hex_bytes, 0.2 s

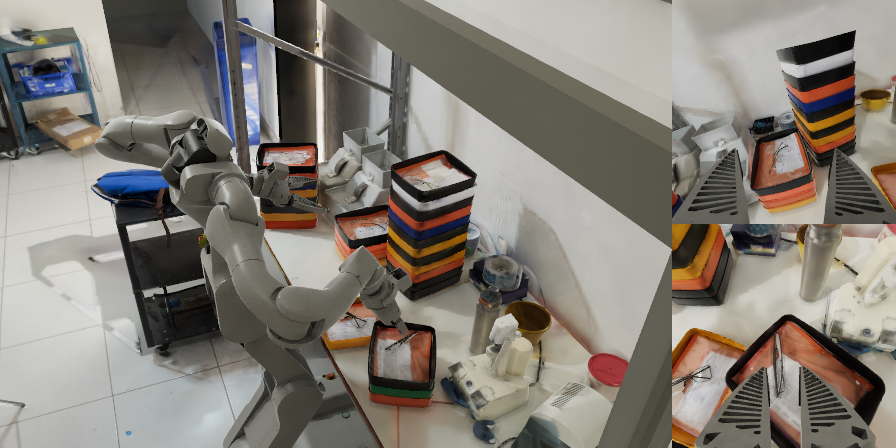R 176 1233 1290, 35 88 31, 57 6 -82, 41. L -58 1078 1738, 87 38 32, 23 27 -94, 118. Camera 1410, 0 56 83, 100 0 0

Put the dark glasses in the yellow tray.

8297EB85C8087EE809A6F800800800800800800038
